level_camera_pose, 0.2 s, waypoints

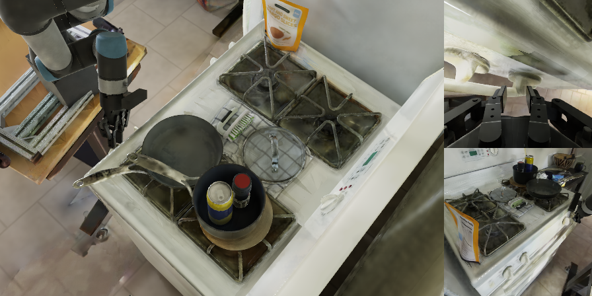R -311 1047 561, -9 83 -55, -34 -54 -77, 28. Camera 1009, 0 89 45, 100 0 0
R422762390491583445466446423028

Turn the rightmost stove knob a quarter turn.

R423764393480566428485425435028
